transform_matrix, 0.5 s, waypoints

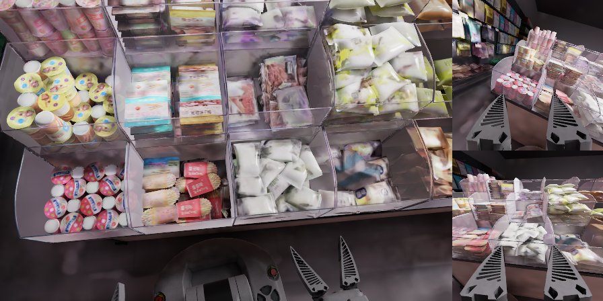R 213 -271 228, 93 -3 -37, -2 -100 2, 119. L 214 271 231, 93 2 -36, 14 -94 30, 119. Base. Camera 218 -16 948, 38 -11 -92, -21 -98 3
right matrix: 0.372 -0.022 0.928 0.213 0.006 -1.000 -0.027 -0.271 0.928 0.016 -0.371 0.228; gripper: 0.119
left matrix: 0.328 0.137 0.935 0.214 0.327 -0.945 0.024 0.271 0.886 0.298 -0.355 0.231; gripper: 0.119
base: 0.000 0.000 0.000

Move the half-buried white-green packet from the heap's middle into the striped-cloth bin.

right matrix: 0.372 -0.023 0.928 0.213 0.006 -1.000 -0.027 -0.271 0.928 0.016 -0.372 0.228
left matrix: 0.329 0.137 0.934 0.215 0.327 -0.945 0.024 0.271 0.886 0.298 -0.356 0.231
base: 0.021 -0.002 0.007
